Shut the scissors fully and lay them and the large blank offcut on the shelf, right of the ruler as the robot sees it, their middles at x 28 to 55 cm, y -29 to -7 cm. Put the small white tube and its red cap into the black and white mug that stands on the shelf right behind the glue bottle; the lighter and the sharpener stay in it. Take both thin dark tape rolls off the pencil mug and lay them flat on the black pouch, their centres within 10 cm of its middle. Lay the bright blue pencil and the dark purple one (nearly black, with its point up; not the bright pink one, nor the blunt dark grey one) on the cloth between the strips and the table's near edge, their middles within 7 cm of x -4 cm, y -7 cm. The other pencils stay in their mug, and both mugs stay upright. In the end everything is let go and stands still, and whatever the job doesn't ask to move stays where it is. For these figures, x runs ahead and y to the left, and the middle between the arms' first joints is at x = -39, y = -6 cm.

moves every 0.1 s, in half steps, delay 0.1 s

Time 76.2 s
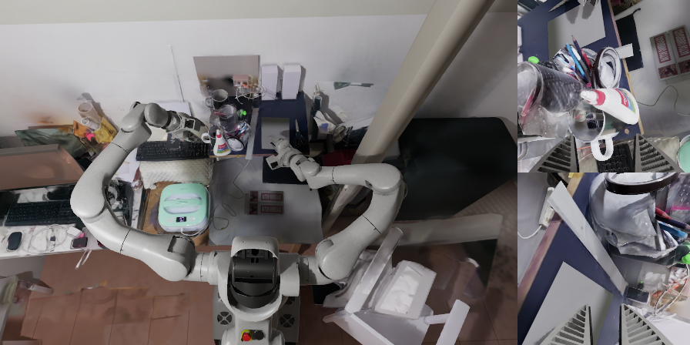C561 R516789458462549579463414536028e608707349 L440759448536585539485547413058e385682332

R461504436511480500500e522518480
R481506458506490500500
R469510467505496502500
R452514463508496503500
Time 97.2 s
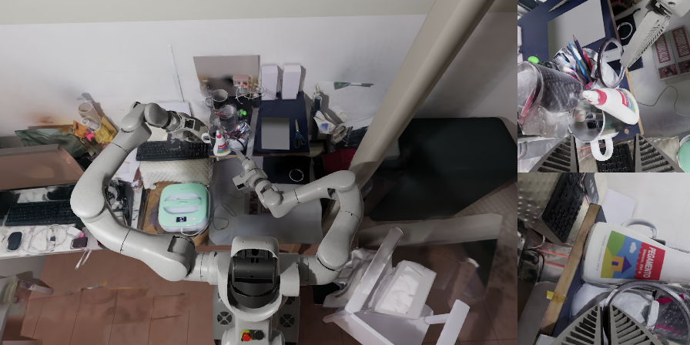C561 R477797447457530585469407518006e586745366 L440759448536585539485547413058e385682332

R504506479
R504506479
R503506477
R503506481
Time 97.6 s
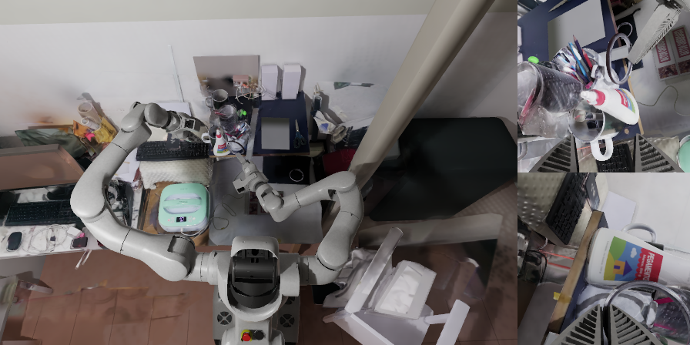C561 R477798444457531585469407518006e586746365 L440759448536585539485547413058e385682332

R504506483
R505504485
R503504486
R503504486
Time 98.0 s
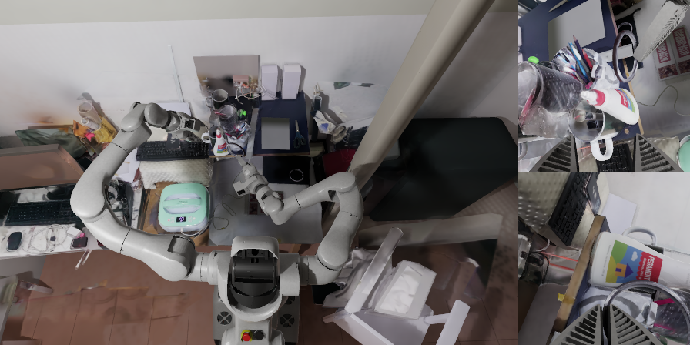C561 R477798441458531585469407518006e586747365 L440759448536585539485547413058e385682332

R503504486
R502506490e492486508
Re490486508
R499492503
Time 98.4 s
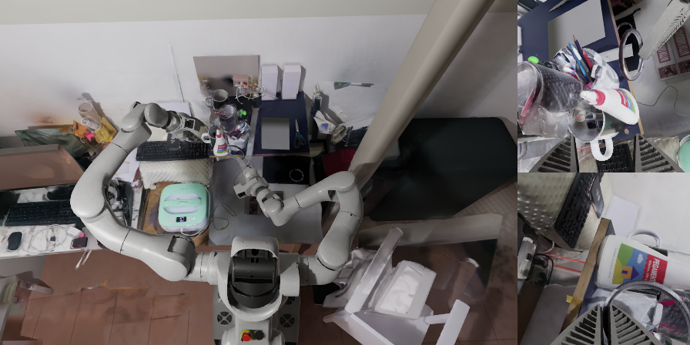C561 R477799439457531585469407519006e586746366 L440759448536585539485547413058e385682332

R503498503
hold
hold
hold
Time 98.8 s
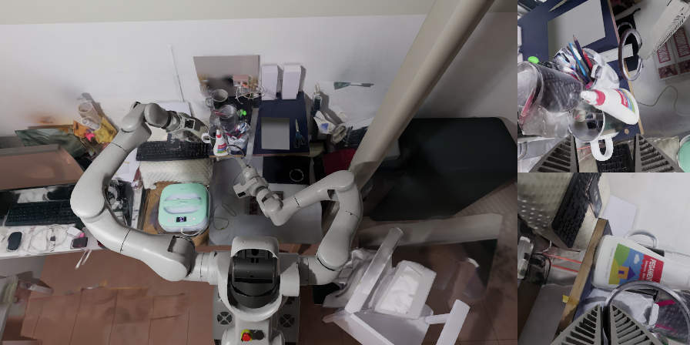C561 R478798440457531585469407518006e585745366 L440759448536585539485547413058e385682332

hold
hold
hold
hold
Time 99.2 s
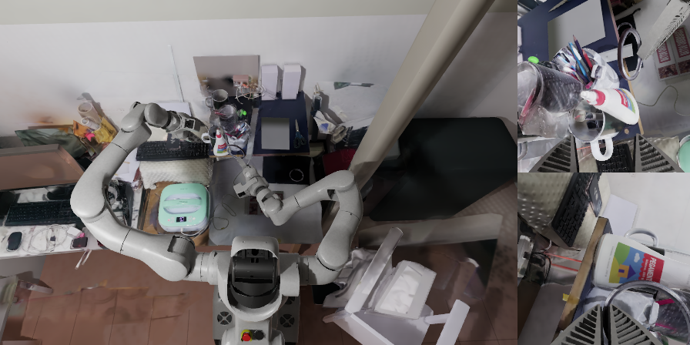C561 R478798440458531585469407518006e587746365 L440759448536585539485547413058e385682332

R516506496495504509506
R531512491489506520500
R546524485482508529500
R556530483479510533500e574528439
R559534484479512533500e570528434
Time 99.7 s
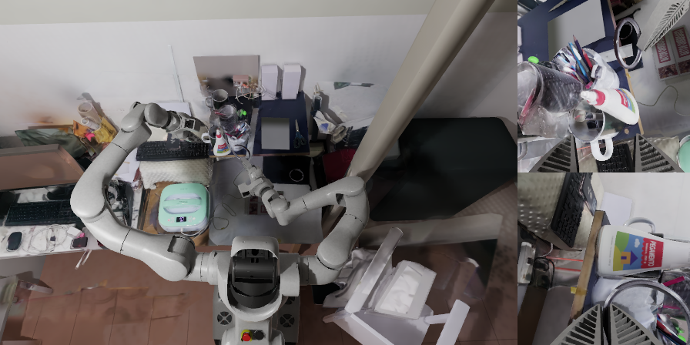C561 R486801438457532584486405528006e596750358 L440759448536585539485547413058e385682332

R556530488480514534500
R551538488480516534500
R547546487479518533500
R538554487478520531500
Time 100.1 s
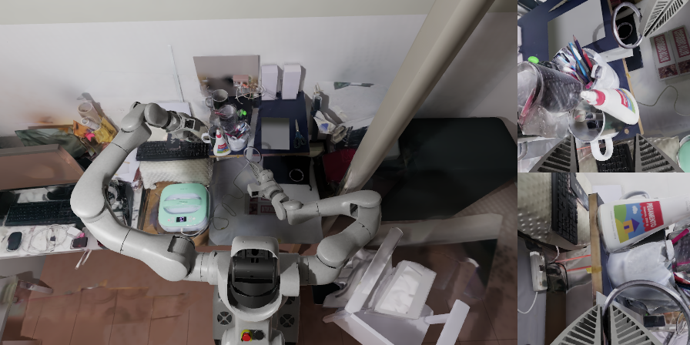C561 R495807437458533585511409540006e605757346 L440759448536585539485547413058e385682332

R532556489479522528500
R527560491479522528500
R522562491479524528500
R518562492478526526500
